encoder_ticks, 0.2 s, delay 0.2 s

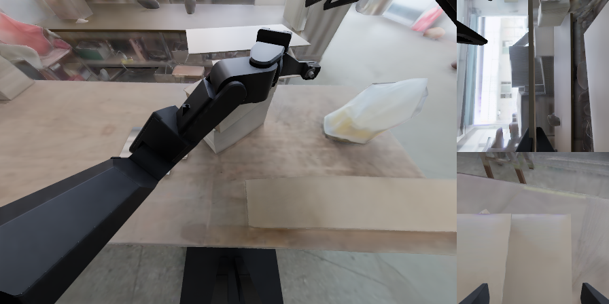R joints -87 41 65 -87 -82 -30 67, 719 -212 438, 65 28 -70, 26 -95 -14, 59. L joints 49 -1 -48 107 -39 -43 -51, 615 -99 380, 92 -40 -3, -3 2 -100, 2. Torso joints 42. Base. Camera 218 24 526, 50 0 -86, 0 -100 0
1062,2516,2785,1060,1115,1711,2812,59,2606,2031,1508,3263,1609,1557,1471,2,42,0,0,2048

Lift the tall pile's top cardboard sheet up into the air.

1327,2648,2558,824,962,1581,2495,61,2562,1897,1680,3423,1804,1506,1478,0,42,0,0,2048
